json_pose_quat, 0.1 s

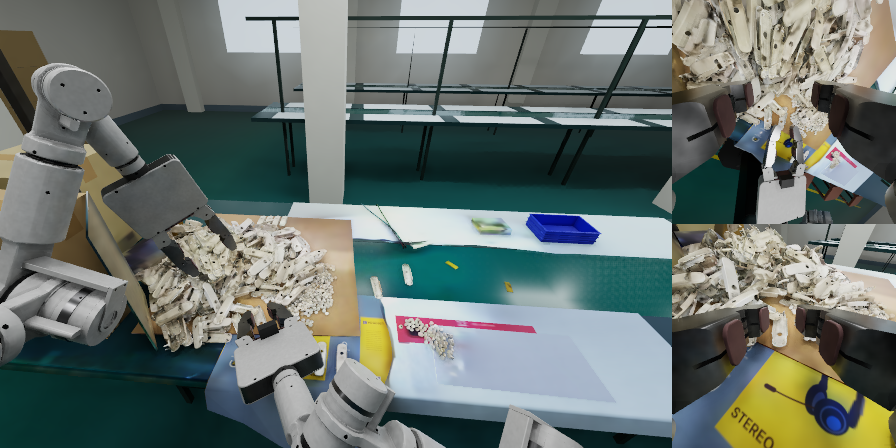R 546 202 44, 82 40 -41, 44 -90 0, 51. L 629 332 174, 22 -20 -95, 57 -77 29, 101. Base. Camera 57 -1 662, 83 0 -55, 0 -100 0
{"right": {"position": [0.546, 0.202, 0.044], "rotation": [0.123, -0.819, -0.186, -0.529], "gripper": 0.051}, "left": {"position": [0.629, 0.332, 0.174], "rotation": [0.132, 0.937, 0.315, 0.071], "gripper": 0.101}, "base": [0.000, 0.000, 0.000]}

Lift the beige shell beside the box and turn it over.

{"right": {"position": [0.550, 0.206, 0.039], "rotation": [0.123, -0.818, -0.186, -0.531], "gripper": 0.050}}
